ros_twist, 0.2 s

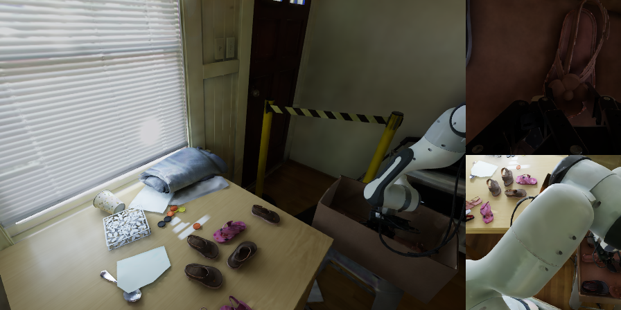R 414 -188 -94, -19 24 -95, 82 57 -2, 38. Camera 176 702 754, 73 -45 -52, -51 -86 3

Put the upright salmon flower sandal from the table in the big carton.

twist: {linear: {x: 0.000, y: 0.000, z: 0.000}, angular: {x: -0.02, y: 0.00, z: 0.01}}
gripper: {position: 0.053}
